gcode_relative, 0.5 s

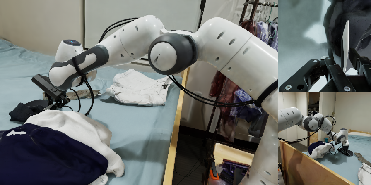R 859 -69 48, 36 -1 -93, 93 2 36, 35. Camera 195 526 522, 35 -85 -40, -90 -42 11

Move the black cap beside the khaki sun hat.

G91 G1 X-0.4 Y0.4 Z0.1 A-0.1 B0.1 C0.0 S0.4
